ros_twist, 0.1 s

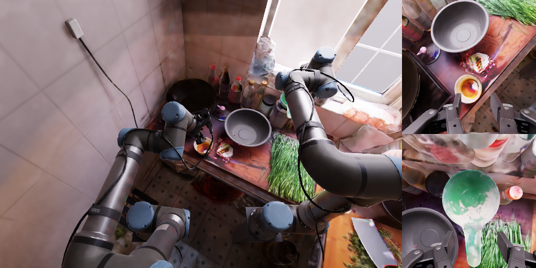R 563 -473 1039, 18 -10 -98, -36 -93 3, 68. L 349 25 1027, 29 -36 -89, -94 -26 -20, 49. Camera -157 40 1809, 54 -1 -84, 0 -100 1

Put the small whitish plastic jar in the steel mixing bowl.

right_twist: {linear: {x: 0.083, y: -0.029, z: 0.068}, angular: {x: -0.31, y: -0.62, z: -0.09}}
right_gripper: {position: 0.071}
left_twist: {linear: {x: 0.000, y: 0.000, z: 0.000}, angular: {x: 0.00, y: 0.00, z: 0.00}}
left_gripper: {position: 0.048}
